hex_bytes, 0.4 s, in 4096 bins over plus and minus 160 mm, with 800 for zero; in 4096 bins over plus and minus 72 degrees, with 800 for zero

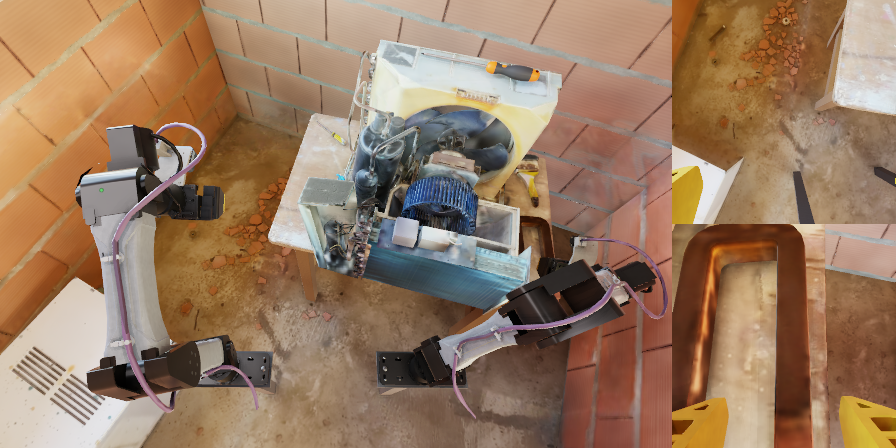R 575 859 346, 8 71 70, 99 3 -13, 52. L -284 610 376, 3 87 49, 100 0 -5, 93. Camera 916, 1 88 47, 100 -1 0

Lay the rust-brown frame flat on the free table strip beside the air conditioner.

80F8609B37E9835806714800800800800800800000
